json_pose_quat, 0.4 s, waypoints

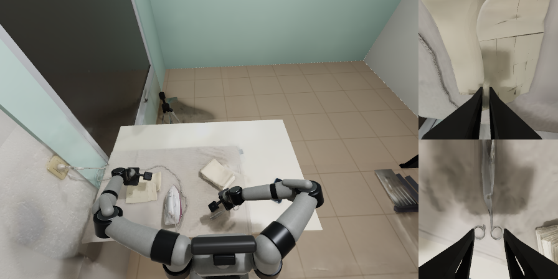R 274 -56 65, -2 0 -100, 88 47 -1, 38. L 422 466 94, 11 7 -99, -99 3 -11, 8. Camera -100 25 1129, 62 0 -79, -3 -100 -3
{"right": {"position": [0.274, -0.056, 0.065], "rotation": [0.007, -0.517, -0.856, 0.004], "gripper": 0.038}, "left": {"position": [0.422, 0.466, 0.094], "rotation": [0.063, -0.696, 0.715, -0.015], "gripper": 0.008}}

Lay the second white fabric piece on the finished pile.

{"right": {"gripper": 0.039}, "left": {"position": [0.470, 0.465, 0.071], "rotation": [0.074, -0.721, 0.689, -0.017], "gripper": 0.000}}
